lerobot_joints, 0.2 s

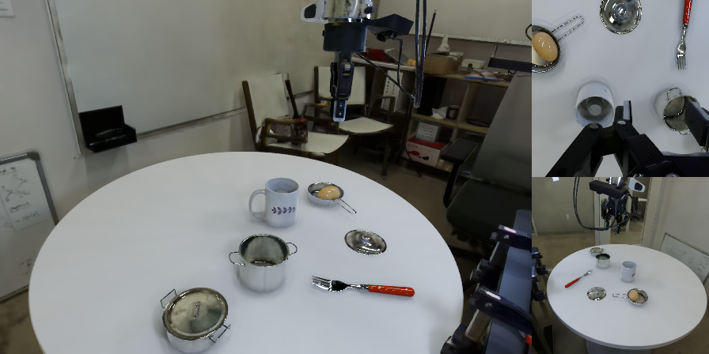R joints -6 12 -4 -122 7 127 -47, 531 -66 296, -11 11 -99, -55 82 15, 54. Camera 241 534 488, 54 -71 -46, -78 -62 5
{"j1.pos": -5.5, "j2.pos": 12.3, "j3.pos": -3.8, "j4.pos": -121.7, "j5.pos": 6.7, "j6.pos": 126.8, "j7.pos": -47.4, "grip.pos": 61}

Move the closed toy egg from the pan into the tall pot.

{"j1.pos": -11.0, "j2.pos": 27.3, "j3.pos": -3.7, "j4.pos": -108.8, "j5.pos": 6.5, "j6.pos": 126.9, "j7.pos": -66.1, "grip.pos": 61}
